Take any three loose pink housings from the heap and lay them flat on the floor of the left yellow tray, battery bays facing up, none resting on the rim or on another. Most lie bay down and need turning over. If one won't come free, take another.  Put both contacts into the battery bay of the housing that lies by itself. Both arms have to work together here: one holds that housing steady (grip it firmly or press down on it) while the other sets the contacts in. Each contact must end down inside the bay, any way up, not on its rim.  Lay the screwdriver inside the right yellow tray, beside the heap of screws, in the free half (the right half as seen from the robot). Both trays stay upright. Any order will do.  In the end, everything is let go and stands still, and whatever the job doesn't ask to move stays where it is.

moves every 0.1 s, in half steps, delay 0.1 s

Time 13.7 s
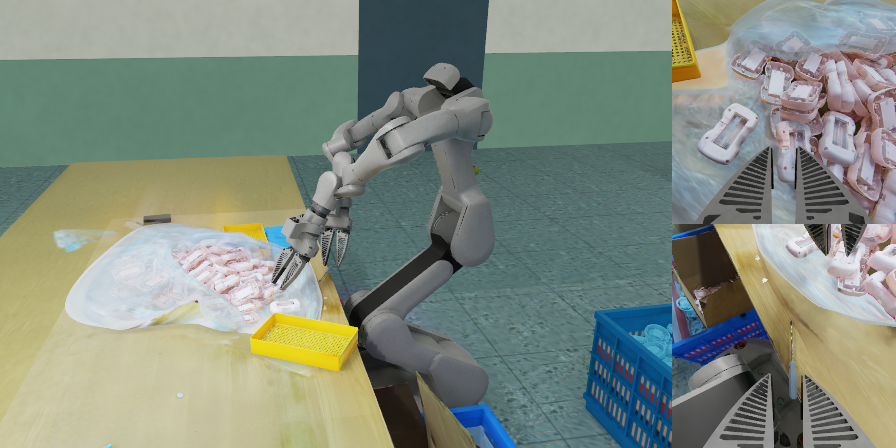C520 R498706711487588455405502530036e522630825 L458701665451585482433476570030e538573630

R483508494 L497516503e495500509
R493510495 L499512504e495498507
R497506497 L497504503
Re495492502
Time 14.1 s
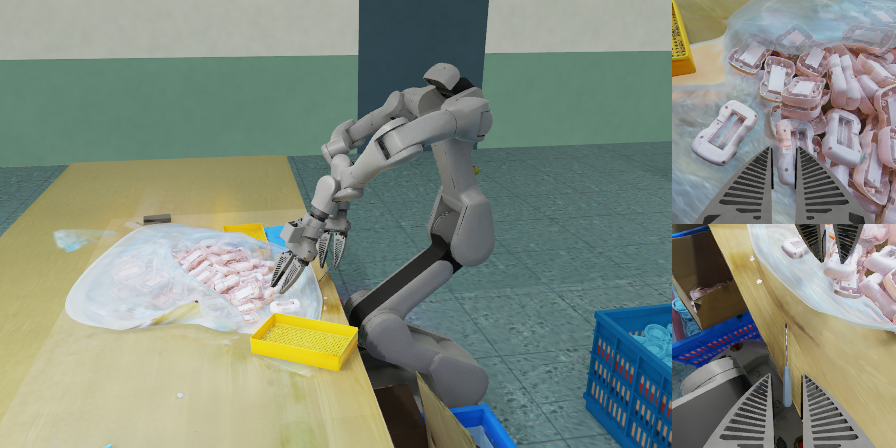C520 R496707710486588455405501531036e521629824 L457704665451585482433476570030e537574631

Re495492502
R489496502
R493498502
R494498500
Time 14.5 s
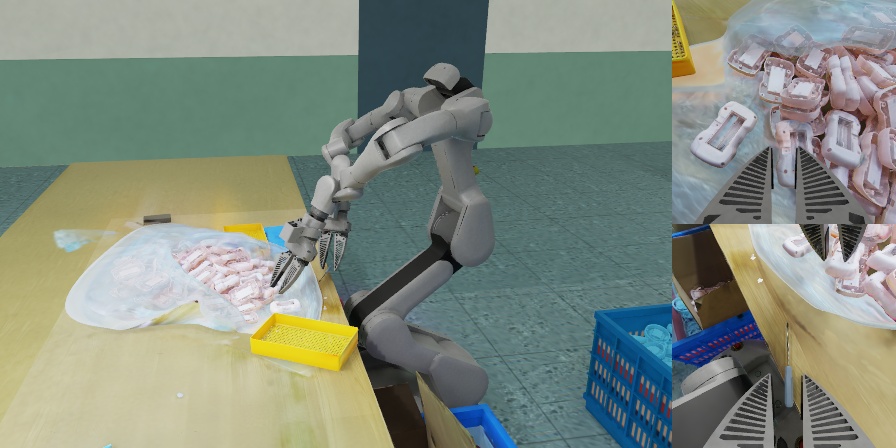C520 R496708710486588455405501530036e520628824 L457704665451585482433476570030e536574631

hold
hold
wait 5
R500502500500498500495 L500500500501500498495
R502502501500498500495 L500500500501500498495
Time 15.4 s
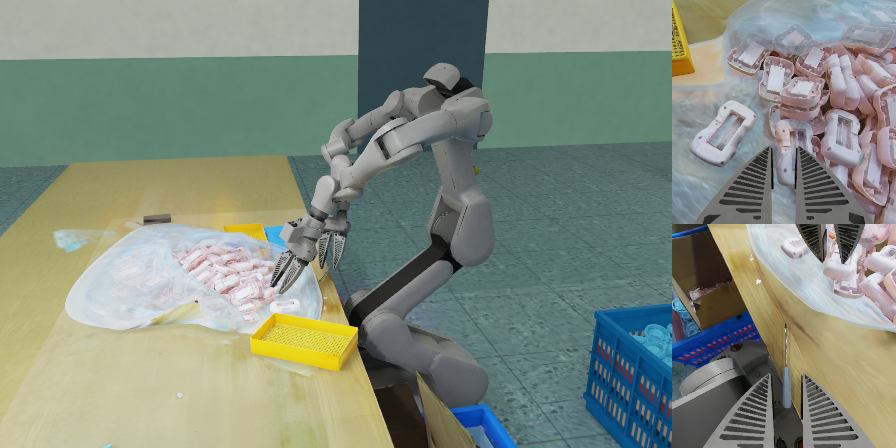C520 R496707710486588455405501531035e520628824 L457704666451585482433476570028e536574631

R499502502500500500493 L501500498500500500493
R501502503500500500493 L501500496500500500493
R502502501500500500493 L501500498500500500493
R502504501500500500493e492486506 L501500496500500500493
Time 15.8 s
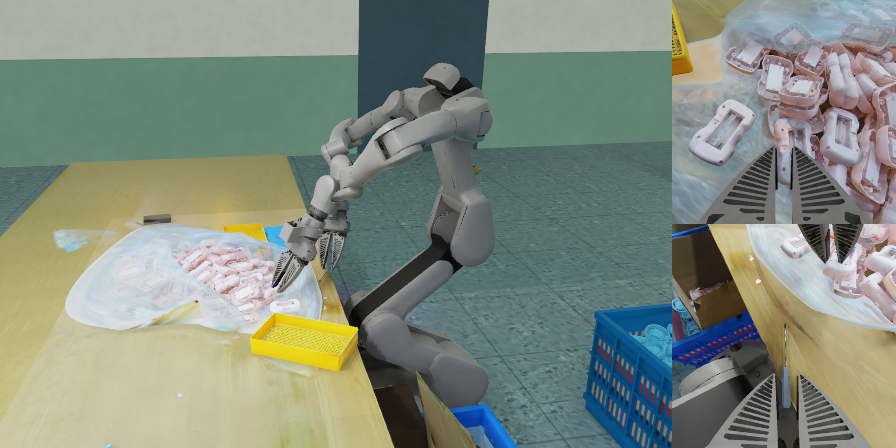C520 R495708710486588455405501531023e520628825 L457704666451586483433476570017e536574631

R503504499500500500493e490484505 L501500498500500500493
R500500500500500500493 L500500500500500500494
R500500500500500500493 L500500500500500500495
R498498499500500500494 L500500500500500500495
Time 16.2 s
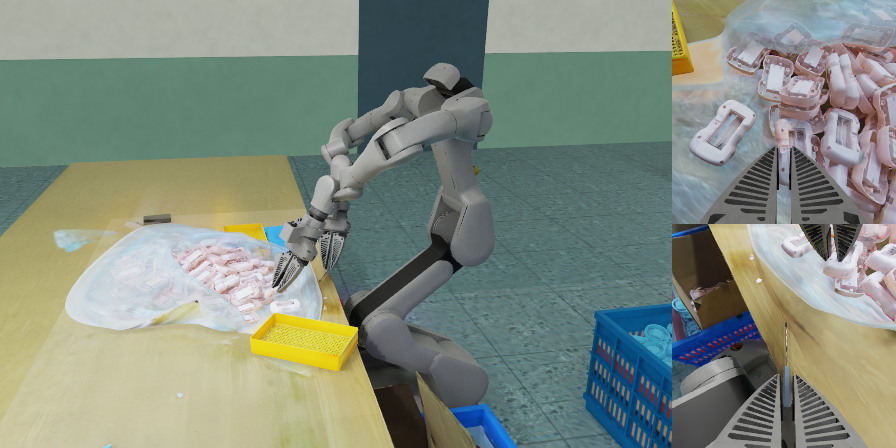C520 R496708710486588455405501530011e520628825 L457704666451586483433476570015e537574631

R497498501500500500495 L500500500500500500507
R497498501500500500495
R497498501500500500495
R498498499500500500495
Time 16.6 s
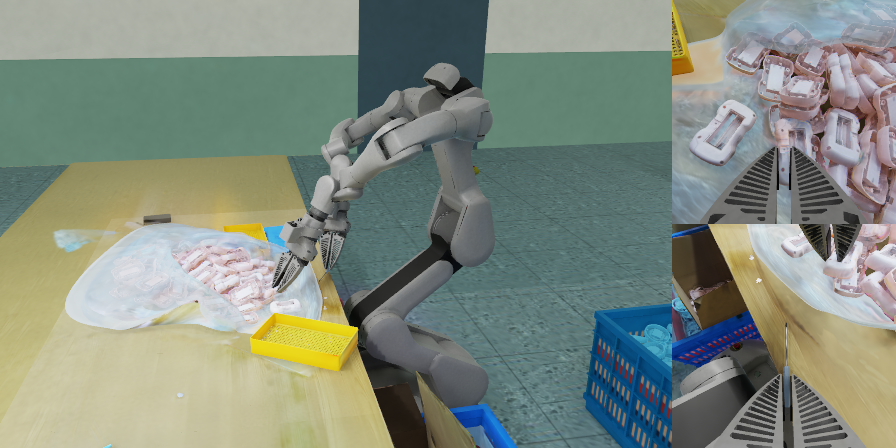C520 R496708710486588455405501531009e520628825 L457704666451586483433476570015e537574631

R498498499500500500507
hold
hold
hold
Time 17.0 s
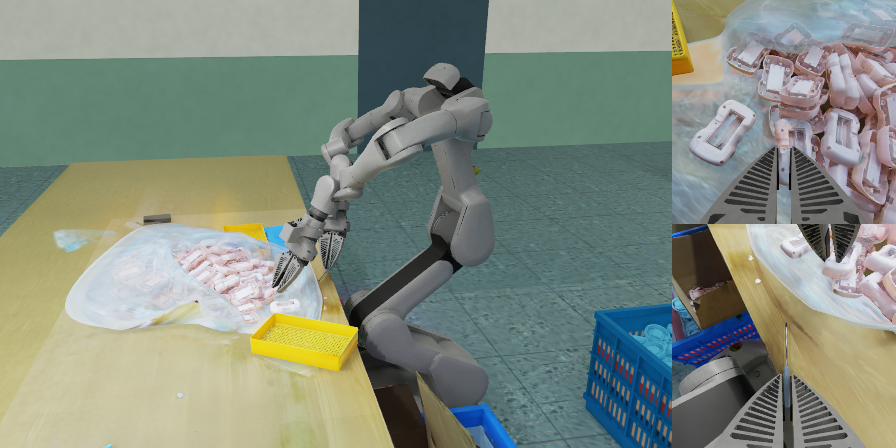C520 R495707710486588455405501531009e519627825 L457704666451586483433476570015e537573631

hold
R500466500 L509484505500510500500
R500432500 L516468510500520500500
R475406517 L510446501500538500500
R456398535501502504500 L505434491499550502500
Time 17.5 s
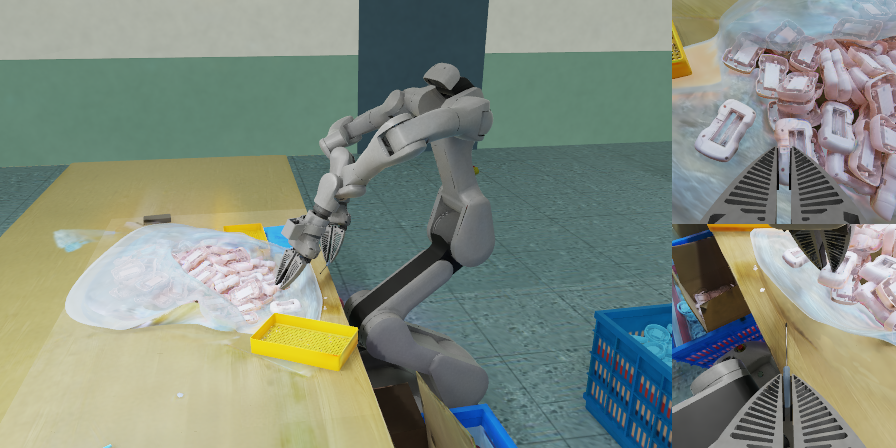C520 R496696711488588454405502531009e517623826 L461700668450586490444477580015e542567626

R426432565501506504500 L515422463500544500500
R408472586501508503500 L530420445499536497500
R400498602502510501500 L547442417498502495500
R402506603502512501500 L560468398496470492500e576490453
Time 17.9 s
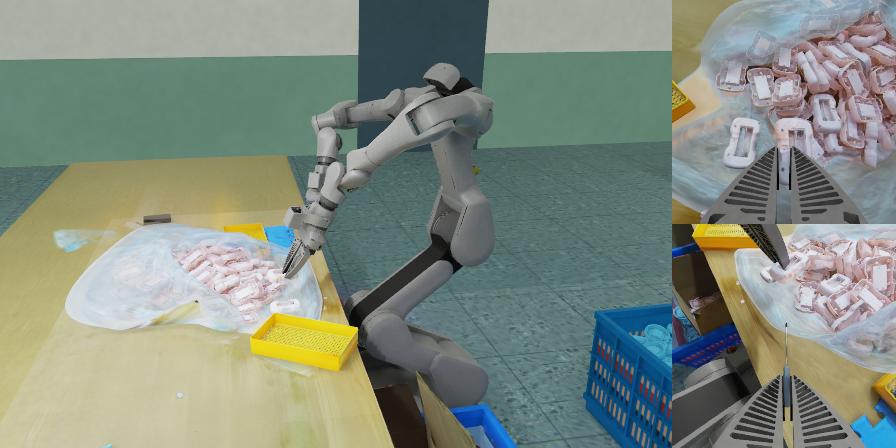C520 R479686724485588454406501534009e518610835 L468688657452588500462479590015e556556616

R402508603502512501500 L569488391495458490500e568508458
R402506601502510501500 L569494391495458490500
R400504600502510501500 L564496387496460492500
R417520602503510497500 L558494385496462492500
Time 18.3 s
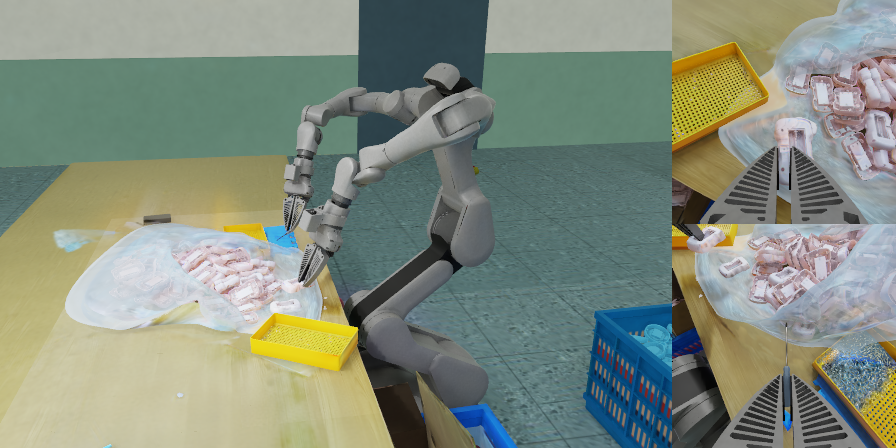C520 R457684743479587455409499540009e524602842 L482688635461591484437486577015e569556609

R426528601502510494500 L554494383496464492500
R418520598501510496500 L551496380496466494500
R411514596501508496500 L554498379496466494500
R406506592501508498500 L556496380496466492500e539492493
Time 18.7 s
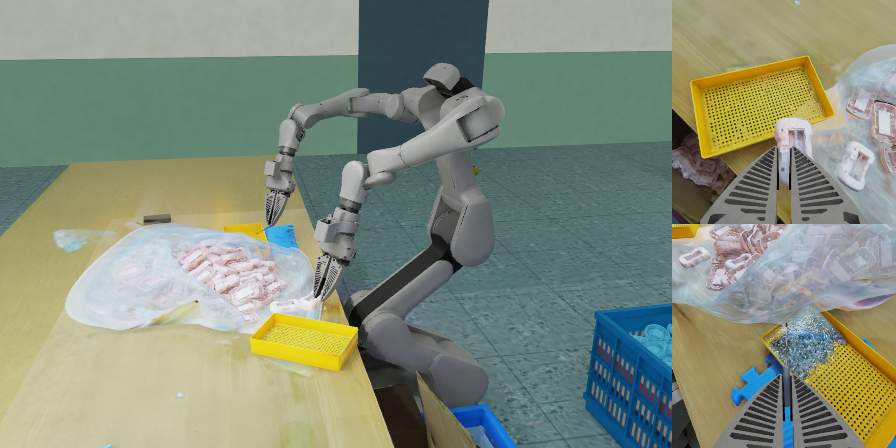C520 R442687761479588458411501545009e525603842 L492688615470592474422492562015e578557606

R398500583499510502500 L552502383496466492500e527490497
R398504583499508504500e474548465 L542500383493468495500
R429538555e483560464 L533540420497478497500
R470584523496504499500 L520574456499488497500
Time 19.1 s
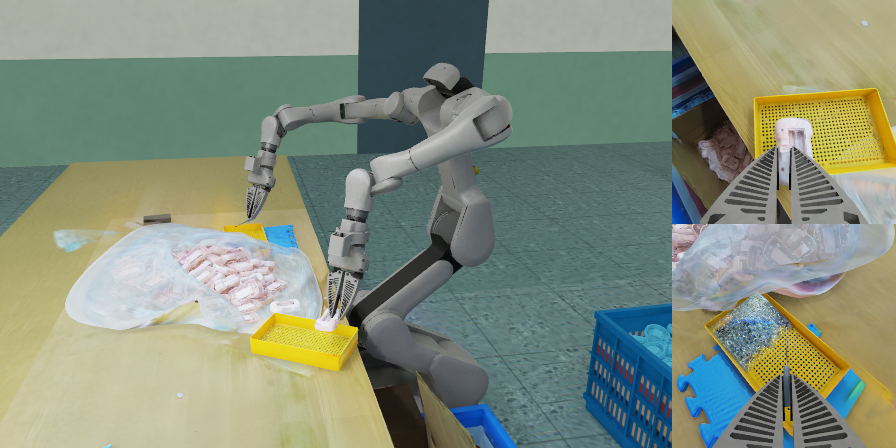C520 R421689780475588459414499551009e521611837 L503691591481592465409497542015e582557605

R498586506 L514576486e453518507
R501564503 L507558498e459514509
R501534503 L502528501
R503518503 L502512501
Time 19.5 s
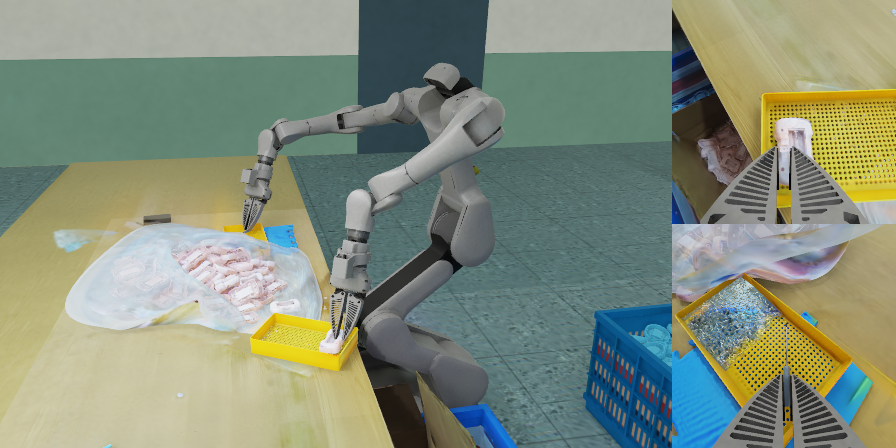C520 R420700780476587458414501552009e521617833 L505702589483592465409499541015e577560605

R501510504e502510494
R501510504e502510494
R506510502
R503504503
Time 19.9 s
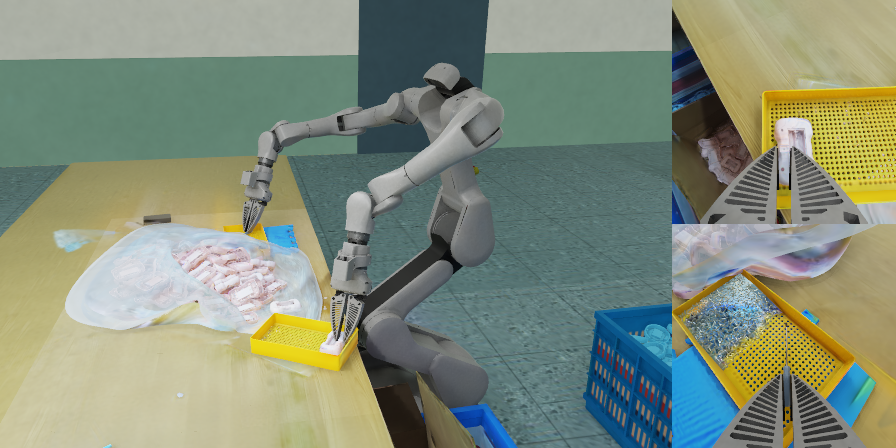C520 R420702780476587458414501551009e521619833 L505702589483592465409499541015e576561605

R502502505
R501502503
hold
hold
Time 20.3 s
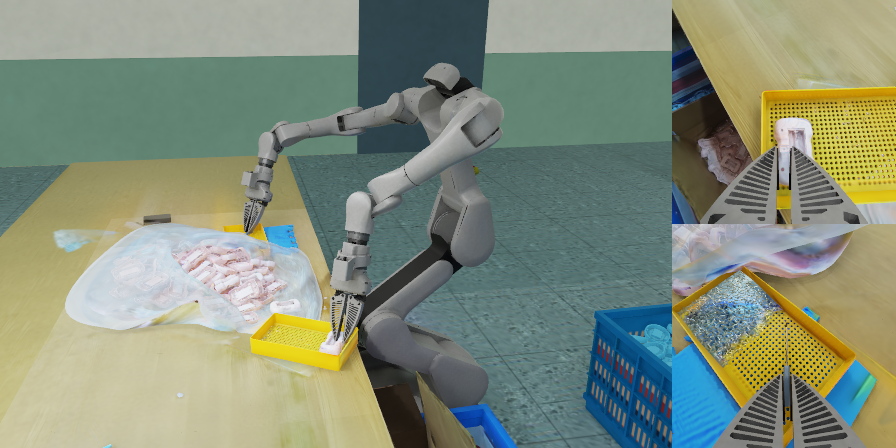C520 R421703781476588459414501551009e521619833 L505703589483592465409499541015e576561605

hold
hold
hold
hold
R500500500500500500514 L500500500500500500514
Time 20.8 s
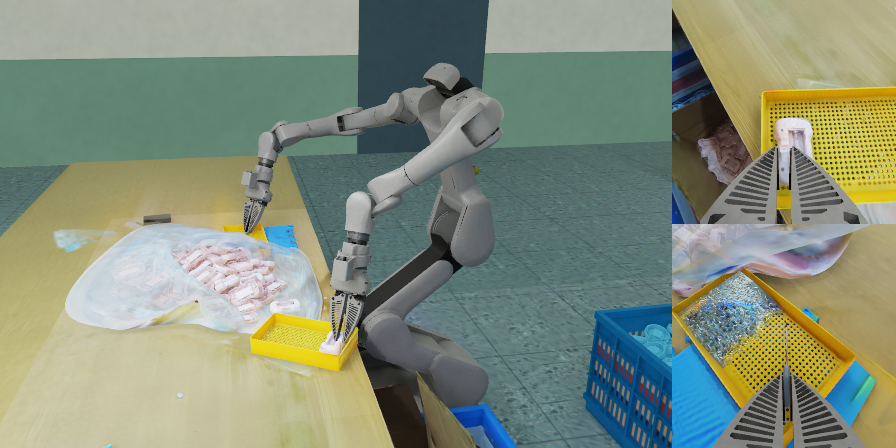C520 R420702781476588459414501551008e521619833 L505703589483592465409499541015e576561605

R500500500500500500514 L500500500500500500510
R500500500500500500509 L500500500500500500506
hold
hold
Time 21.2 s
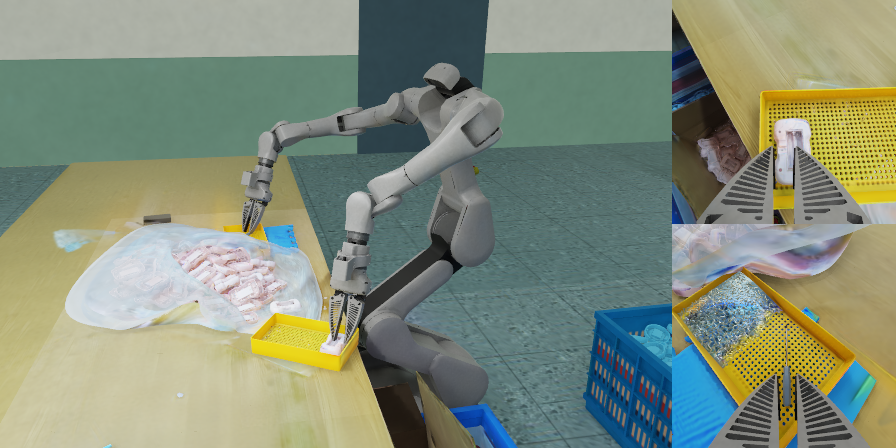C520 R420702781476588459414501551021e521618833 L504702589483592465409499541024e577560605

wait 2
R502482501 L502480501
R503464503 L501460503
R503440503 L499434510
R505428504 L494418517502502501500
R501414504e495478507 L460438554502514501500
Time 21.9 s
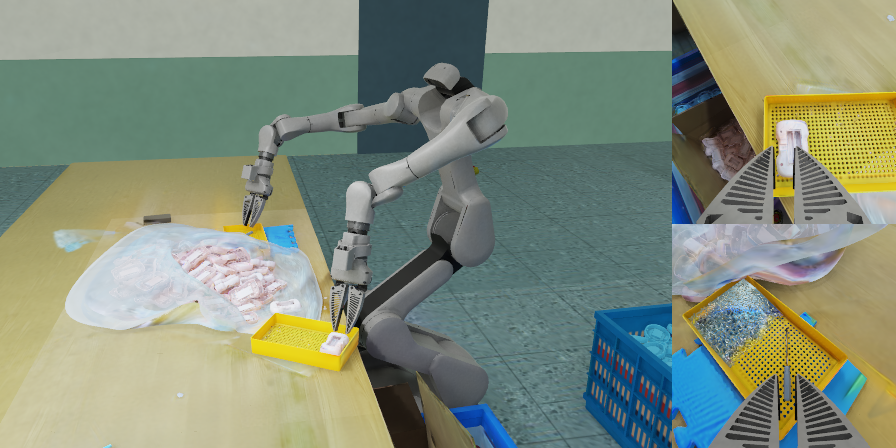C520 R421693782476588459414501552021e521615835 L505692591484592465409500541024e578557606

R501408504e492480504 L429466585503524499500e444464525
R508454503 L422494606503530497500
R504488501 L424506607503532497500
L426512607504532495500
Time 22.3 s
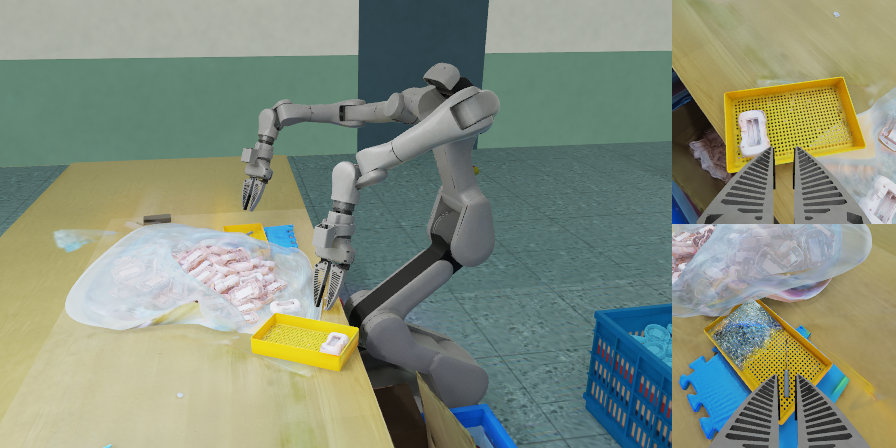C520 R421681782476588458414501552021e520612836 L491687607479593470416498554024e571552610

L426512607504530495500
L426514607502530494500
Re498512493 L426514607502530494500
Re498514493 L426512607504532495500e431528543
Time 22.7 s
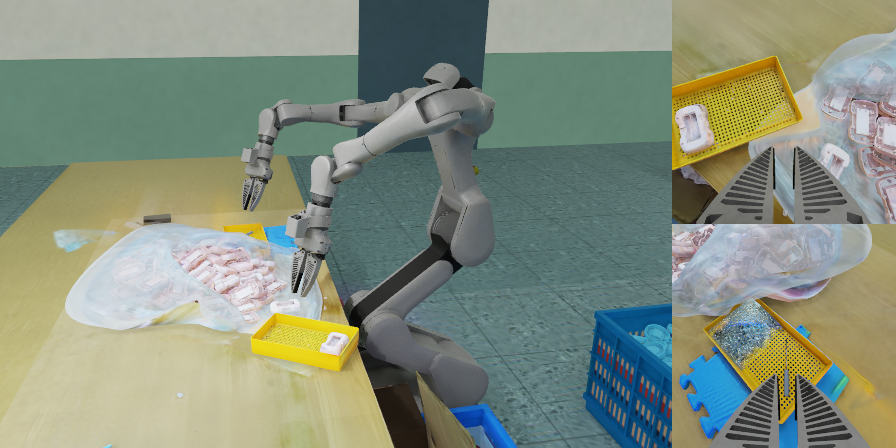C520 R421681782476588459414501552021e520612836 L475688628475594477428498570024e555552619

R506506496 L426512607504532495500e438534544
L432520601502530494500
L429516604502530494500
L426512607503530497500
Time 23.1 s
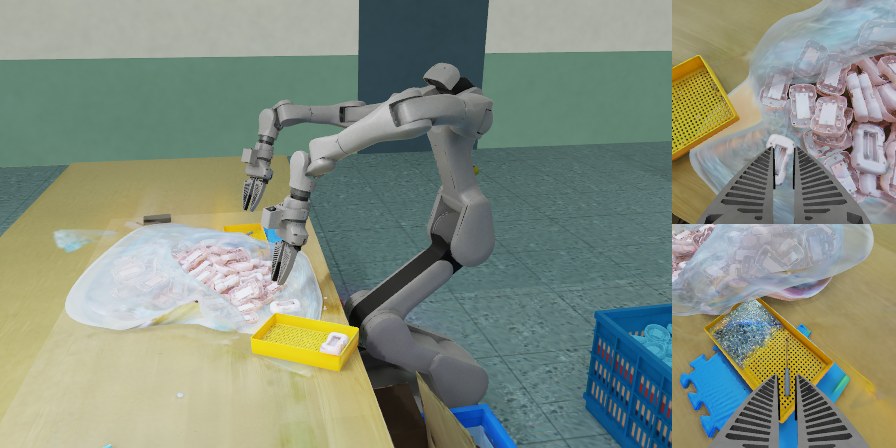C520 R422681782476588459414501551021e520613835 L456689651473595486446497584024e541557631

L425510609503530497500e441546575
L433510597501528496500e448550573
L448518581502524494500
L473514546501514496500
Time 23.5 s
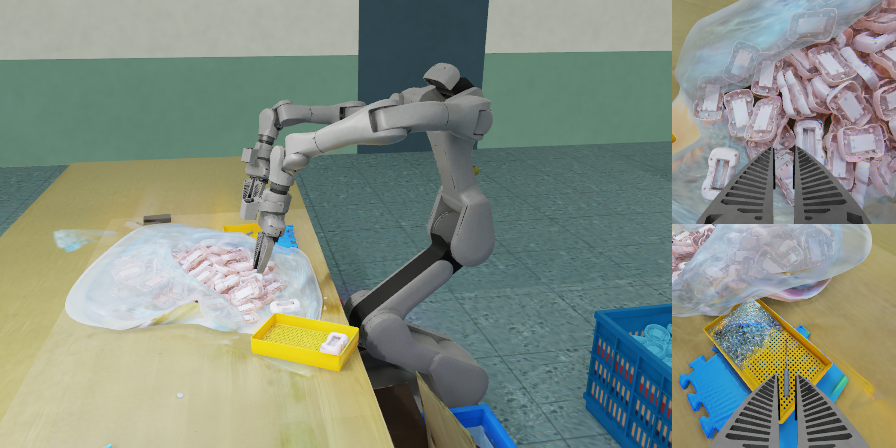C520 R421681782476588459414501551021e521614835 L443689668473596493461495592024e531563643

L491506518
hold
hold
hold
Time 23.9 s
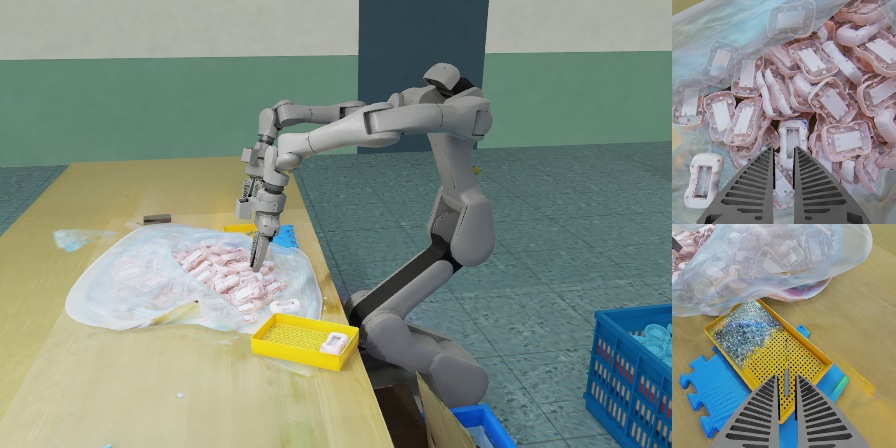C520 R421681782476588459414501551021e521614835 L441690673473596495464495593024e528566649

L496520499496500499500
L491540497494498498500
L492546497
L494542498
L496532499
